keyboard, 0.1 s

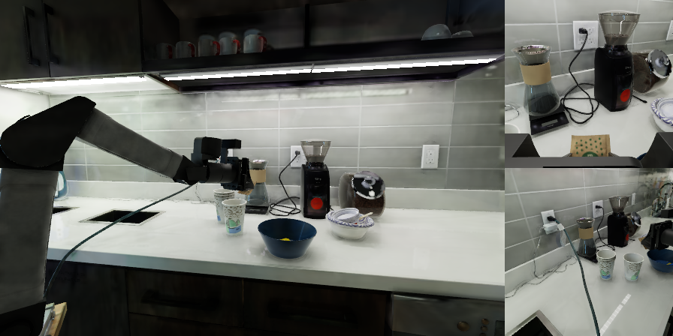R -21 135 679, 59 12 80, 81 0 -59, 41. Camera 315, 0 11 99, 100 1 0

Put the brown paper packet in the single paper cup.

> a4 f4 w2 x4
